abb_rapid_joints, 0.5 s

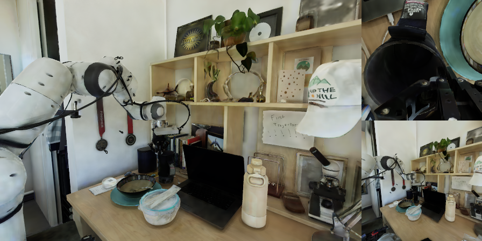R joints 15 33 10 -88 -7 120 -55, 640 271 170, -1 -2 -100, -99 17 1, 7. Camera 85 -560 504, 65 75 -12, 75 -66 0
MoveAbsJ [14.6,33.5,10.4,-88.1,-6.9,120.3,-54.7], vmax, fine, tool0;
g_MoveTo 7.0;

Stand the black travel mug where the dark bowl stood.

MoveAbsJ [14.5,36.0,10.3,-85.7,-6.9,121.3,-54.8], vmax, fine, tool0;
g_MoveTo 0.2;
